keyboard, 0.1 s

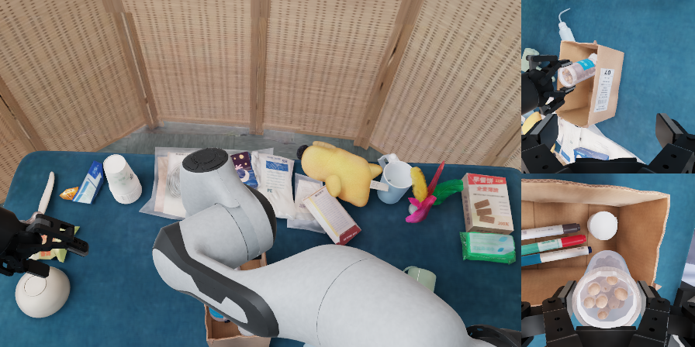R -63 912 269, 3 96 -29, 11 -30 -95, 53. L -301 731 253, 56 83 -4, -82 54 -21, 85. Camera 1126, 2 87 50, 100 -2 0

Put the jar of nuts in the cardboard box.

R> d1 f14 s4 x40
